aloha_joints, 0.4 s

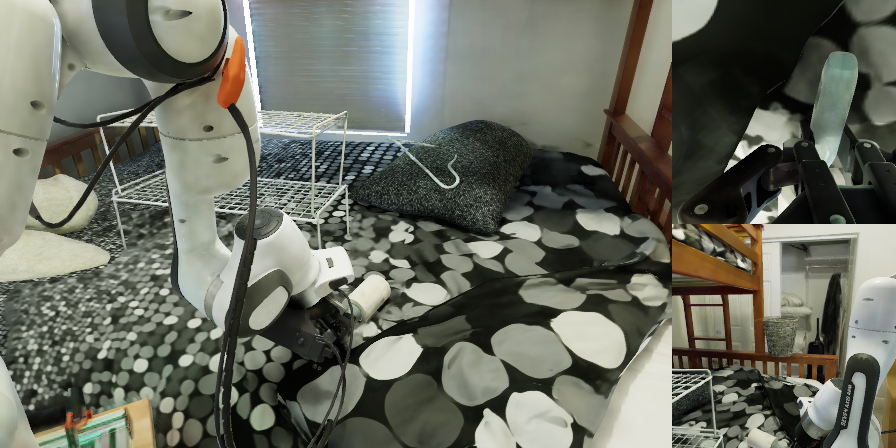R joints 27 30 6 -147 9 205 -11, 453 273 43, 38 23 -89, -53 85 -1, 22. Camera 213 -356 628, 33 82 -46, 91 -40 -5
[0.465, 0.530, 0.104, -2.562, 0.157, 3.578, -0.184, 0.25]

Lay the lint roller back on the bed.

[0.472, 0.584, 0.105, -2.510, 0.158, 3.590, -0.183, 0.00]
